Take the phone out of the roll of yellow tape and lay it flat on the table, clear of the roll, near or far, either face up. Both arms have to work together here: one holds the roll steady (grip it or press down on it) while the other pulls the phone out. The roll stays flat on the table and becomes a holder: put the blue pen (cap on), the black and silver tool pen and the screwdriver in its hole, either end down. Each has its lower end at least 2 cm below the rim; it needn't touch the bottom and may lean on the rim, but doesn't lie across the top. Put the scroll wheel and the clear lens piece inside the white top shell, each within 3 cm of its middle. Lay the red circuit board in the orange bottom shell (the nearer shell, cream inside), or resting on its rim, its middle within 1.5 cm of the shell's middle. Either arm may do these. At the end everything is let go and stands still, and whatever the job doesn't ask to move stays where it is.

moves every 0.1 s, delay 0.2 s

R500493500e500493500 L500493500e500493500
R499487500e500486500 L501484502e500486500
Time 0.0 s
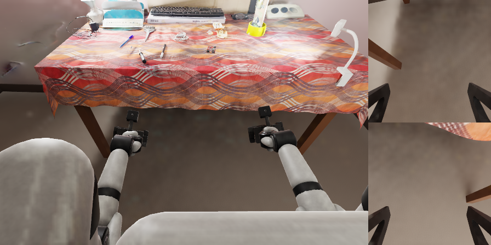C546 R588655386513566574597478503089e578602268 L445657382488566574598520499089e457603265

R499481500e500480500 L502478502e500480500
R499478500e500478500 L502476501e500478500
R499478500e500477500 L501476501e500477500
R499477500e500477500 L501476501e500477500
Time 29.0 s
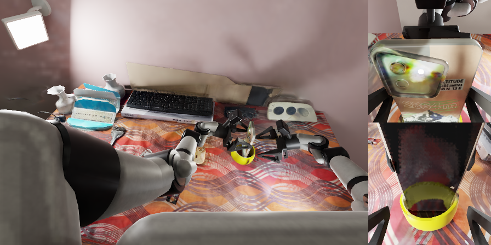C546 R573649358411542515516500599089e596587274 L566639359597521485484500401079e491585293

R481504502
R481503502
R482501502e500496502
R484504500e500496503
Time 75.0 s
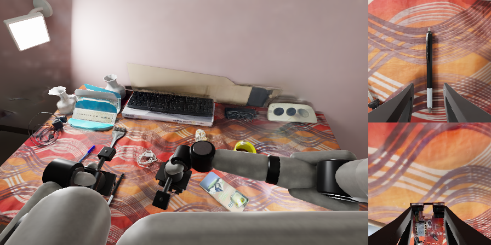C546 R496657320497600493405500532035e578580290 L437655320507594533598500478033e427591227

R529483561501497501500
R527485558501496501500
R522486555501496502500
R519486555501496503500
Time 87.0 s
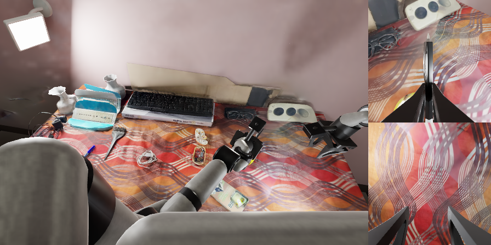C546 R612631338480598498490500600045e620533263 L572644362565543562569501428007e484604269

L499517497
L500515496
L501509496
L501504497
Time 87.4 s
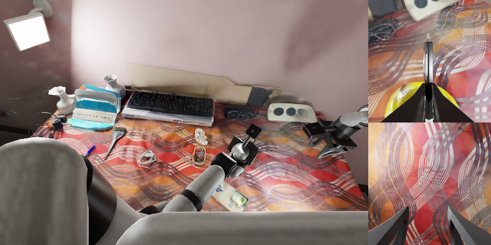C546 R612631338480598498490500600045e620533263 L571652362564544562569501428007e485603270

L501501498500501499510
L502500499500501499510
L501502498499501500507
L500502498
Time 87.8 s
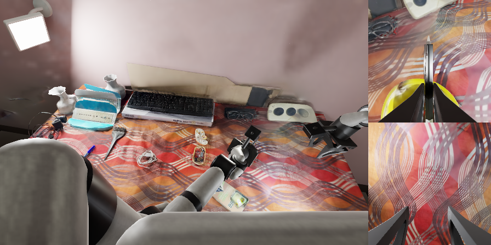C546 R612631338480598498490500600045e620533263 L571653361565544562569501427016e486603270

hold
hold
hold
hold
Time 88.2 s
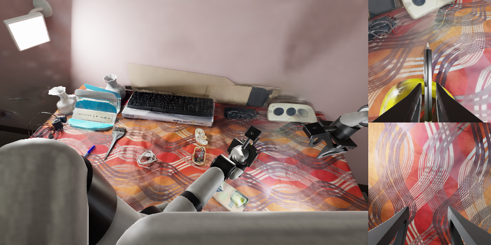C546 R612631338480598498490500600045e620533263 L571653361566544561568500427016e484604269

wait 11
L493490493
L486481486
L477476482
L470479481499499501500
L455487486497497503500
L447491490495496505500
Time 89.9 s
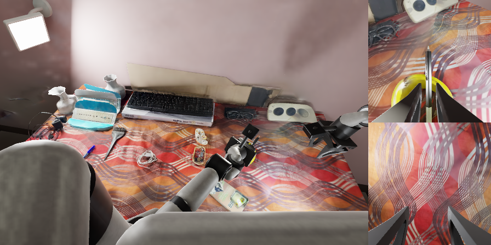C546 R612631338480598498490500600045e620533263 L561644355565545561568500427016e473606263

L437497495494495506507
L433498499495495506507
L433498499494495506507
L436498496493496506500
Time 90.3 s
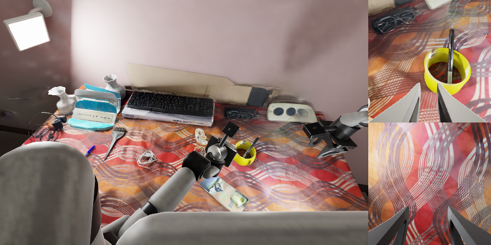C546 R612631338480598498490500600045e620533263 L540643354558553562573500432022e460606258

L437497497494496506505
L437498496494496505500
L437499496493496505505
L437498496493496506500
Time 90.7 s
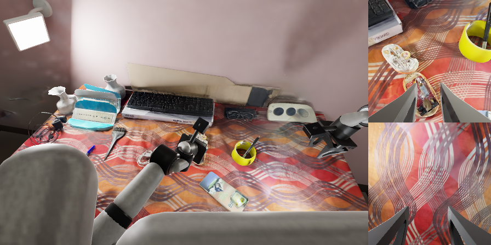C546 R612631338480598498490500600045e620533263 L513642354549562561578499437027e446602253

L439498496494496505505
L439499496494496505500
L438501495492496505500
L439501496492497505500
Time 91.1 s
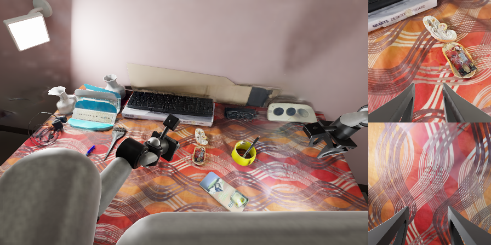C546 R612631338480598498490500600045e620533263 L486642354540571558582500443033e435597249

L439500497493497504500
L439502496493496504500
L436506495492495505500
L438507496491496505500e479475502
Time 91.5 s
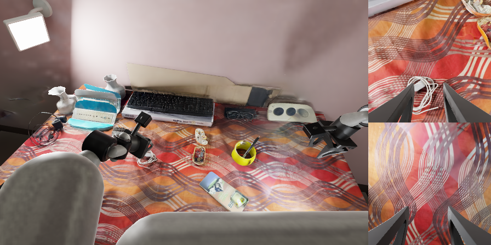C546 R612631338480598498490500600045e620533263 L461641353532578554585500448033e426590247

L437506497492496504500e481474505
L435503500493496504500
L435499503494496505500
L437500502493496504500
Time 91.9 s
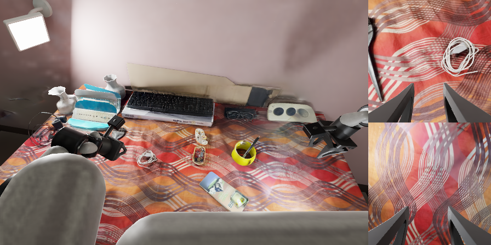C546 R612631338480598498490500600045e620533263 L432646350524587544589498455033e419581248

L436499503494495504500
L434499504494496505500
L441502504494497505500
L443503505495496505500
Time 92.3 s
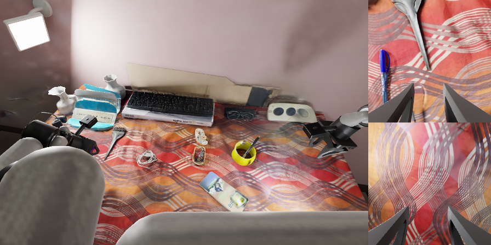C546 R612631338480598498490500600045e620533263 L409648350518591537592498461033e416575253

L463508509498497503500
L484517512499499501500
L502514509
L506505505
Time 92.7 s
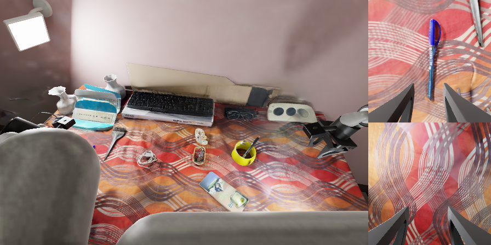C546 R612631338480598498490500600045e620533263 L390653351510594532594502465033e417571260

L504497504
L502496504
L502496504
L501496503
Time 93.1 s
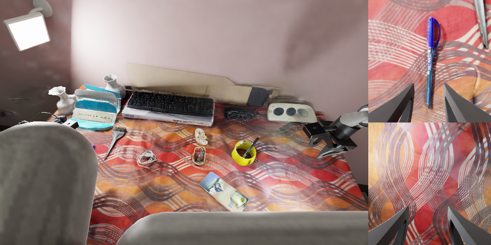C546 R612631338479598498490500600045e620533263 L391656351512594531594500466033e419573263

L501498502
L502499501
L501498501
hold
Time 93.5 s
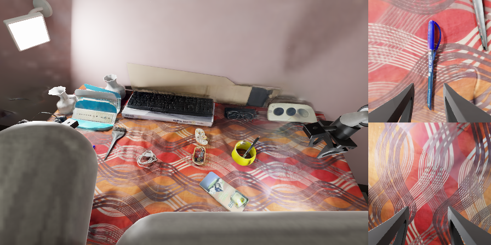C546 R612631338479598498490500600045e620533263 L391655352511594531594500465033e419573264

hold
L503510503500501500500
L505520507500502500500
L507527508
L509526509
L507516508
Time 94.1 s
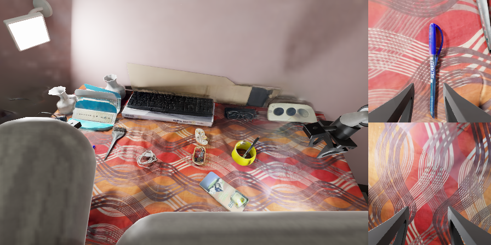C546 R612631338479598498490500600045e620533263 L392661353511594531593501463033e422575267

L505509506
L501507502
L499508499
L501505499500500499473
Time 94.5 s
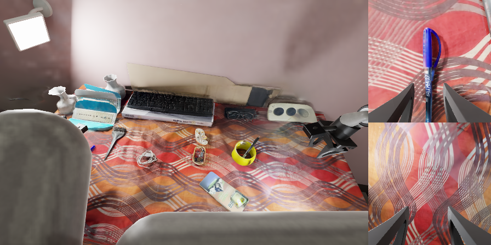C546 R612631338479598498490500600045e620533263 L394668355512594531593501462033e427577273

L500500501500500499473
L499499500500499500485
hold
L498499499
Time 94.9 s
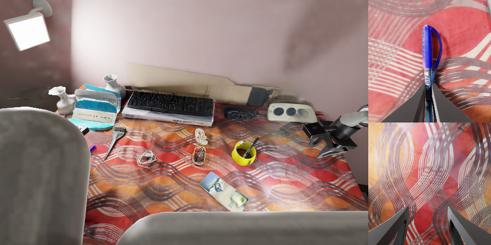C546 R612631338479598498490500600045e620533263 L394668356512594531592500461007e428577274

L498499499
L498499499
hold
hold
hold
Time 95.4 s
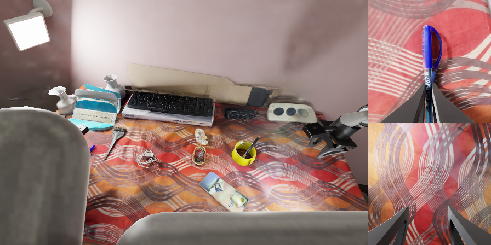C546 R612631338479598498490500600045e620533263 L394668356513594531593500463007e426577272

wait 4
L500486500
L500474500
L509467499502502500500
L517468497503503500500
L539480494503504498500
L552490491504504497500
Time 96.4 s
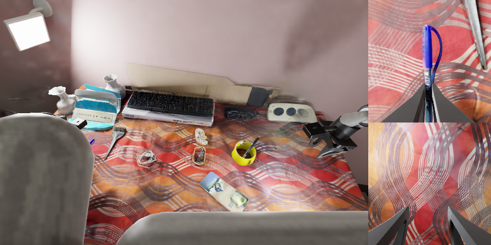C546 R612631338479598498490500600045e620533263 L399656358514593535592501461007e422576266

L561493492506505496500
L562493492506505496500
L560492492505505496500
L561490495506505496500
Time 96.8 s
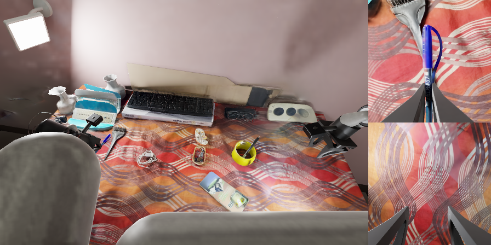C546 R612631338479598498490500600045e620533263 L422651357521588542590500456007e420579257

L562489496507505496500
L565489497507505495500
L566490496506505494500
L567490496506505494500
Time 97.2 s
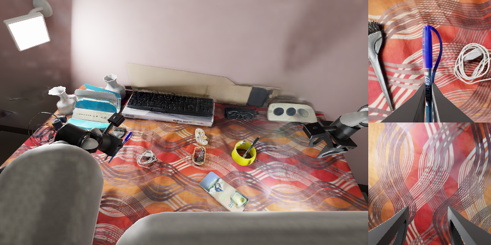C546 R612631338479598498490500600045e620533263 L448646356528582550586501450007e423585251

L566490496507505495500
L566490497507505495500
L565490498507505495500
L565489499507505494500
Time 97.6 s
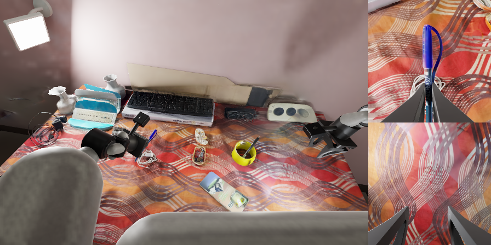C546 R612631338479598498490500600045e620533263 L471643355536576554583500445007e429591251

L565488500508505494500
L566486503509505494500
L566486503508505494500
L565487503508505494500
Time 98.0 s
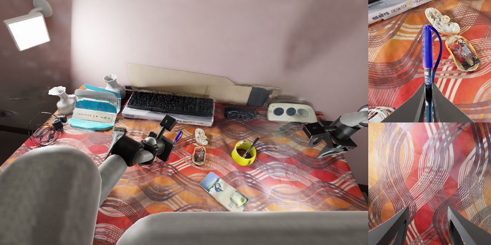C546 R612631338479598498490500600045e620533263 L497642353545569557579498439007e437598252

L563490502508505494500
L564490501508505494500
L564490501507505494500
L565489501507505494500
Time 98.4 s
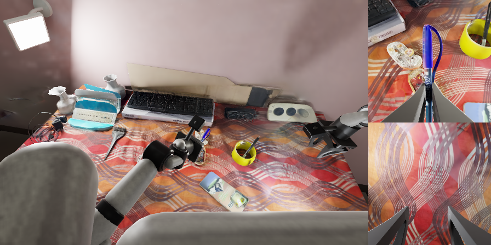C546 R612631338479598498490500600045e620533263 L523639353554559560575499434007e448602256

L565489502508505494500
L564489501508504494500
L554490501506504495500
L545489500505504495500
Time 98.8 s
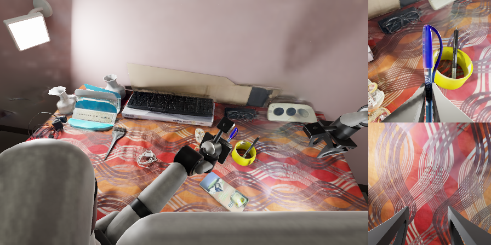C546 R612631338479598498490500600045e620533263 L550637353563549561570499429007e462605260

L524491502504502497500
L510494500
L502497501
L501498500
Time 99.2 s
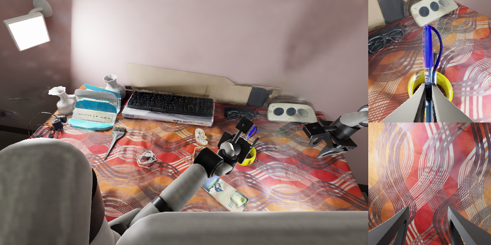C546 R612631338479598498490500600045e620533263 L558635353566544561568499427007e468606262

L501498500
L502498500
L502498500
L502498499
L501497500
L501498500
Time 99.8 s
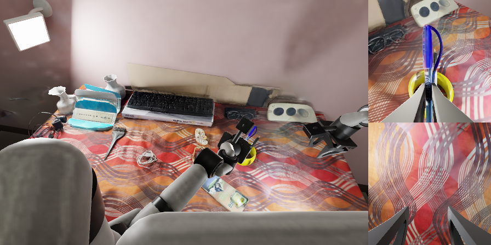C546 R612631338479598498490500600045e620533263 L559636353566544561568500427007e469606263

L501498500
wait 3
L510502509
L519505518
L526508524
L527509527500500500500
L517520518
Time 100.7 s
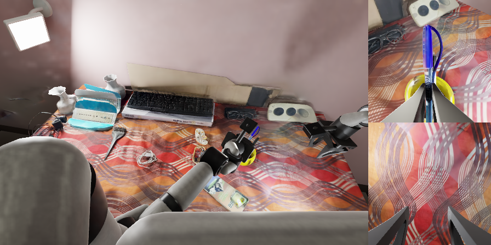C546 R612631338479598498490500600045e620533263 L565639358565544561568500427007e475605267

L508526507
L500526500
L496524498
L497517497
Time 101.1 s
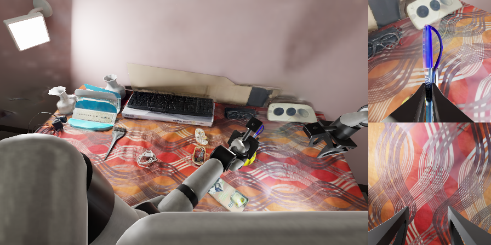C546 R612631338479598498490500600045e620533263 L569648363565545562568501427007e483603271

L498514498
L499508499
L499504499
L500500499499500499511
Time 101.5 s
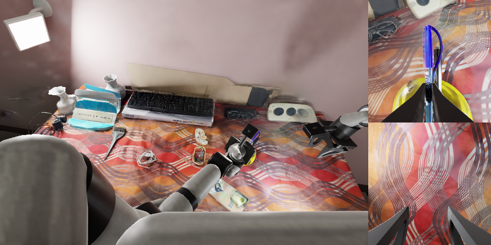C546 R612631338479598498490500600045e620533263 L568654363565545562568502427007e483603271

L500500499499500499511
L499501499499500499508
hold
hold
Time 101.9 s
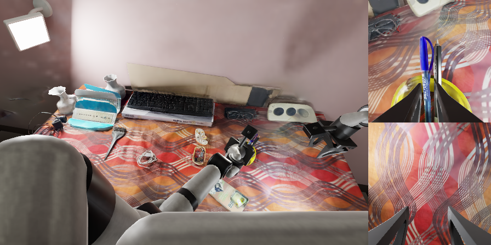C546 R612631338479598498490500600045e620533263 L568654362565545561568501427017e484603271

hold
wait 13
L493490494
L487481487
L477478481500499501500
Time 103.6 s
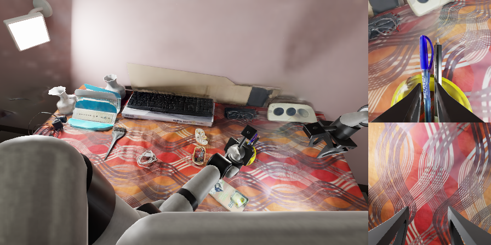C546 R612631338479598498490500600045e620533263 L567651362566544561568500427017e480604269

L471482478499498502500
L457490480496494504500
L448495482494491505500
L440499484492489506508
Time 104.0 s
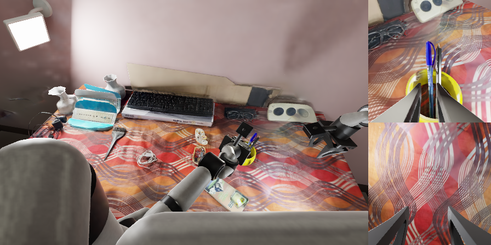C546 R612631338479598498490500600045e620533263 L557643356563545563571500429017e470606262

L434502486491488507508
L434501487491487507510
L436501486492487506506e485503466
L437501484492488506508e491504464
